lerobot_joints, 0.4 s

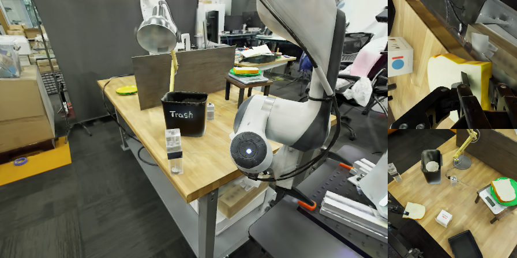R joints 48 31 -8 -147 -72 133 86, 325 76 11, 34 -70 -63, -27 57 -77, 26. Camera 24 571 445, 71 -51 -49, -59 -81 -2
{"j1.pos": 48.2, "j2.pos": 31.2, "j3.pos": -7.8, "j4.pos": -147.2, "j5.pos": -71.7, "j6.pos": 132.8, "j7.pos": 85.8, "grip.pos": 30}

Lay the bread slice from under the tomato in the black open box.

{"j1.pos": 47.7, "j2.pos": 27.2, "j3.pos": -8.0, "j4.pos": -149.6, "j5.pos": -71.1, "j6.pos": 132.6, "j7.pos": 84.2, "grip.pos": 0}
